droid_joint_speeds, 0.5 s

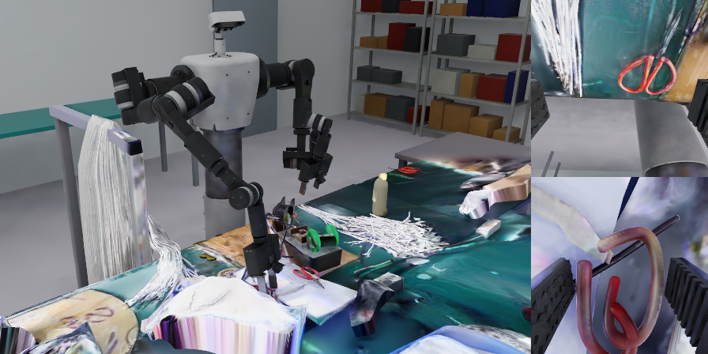R joints -162 -84 110 -59 146 40 1, 710 -384 84, 25 -2 -97, 36 -93 11, 54. L joints -105 -105 136 -112 -21 142 -67, 334 175 137, -29 -1 -96, 7 -100 -1, 80. Camera 1668 -1248 894, -70 62 -34, 66 75 0

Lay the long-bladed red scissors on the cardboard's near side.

[0.37, -0.38, -0.24, -0.49, 0.02, -0.01, 0.96, 0.83, 0.00, 0.00, 0.00, 0.00, 0.00, 0.00, 0.00, 0.00]
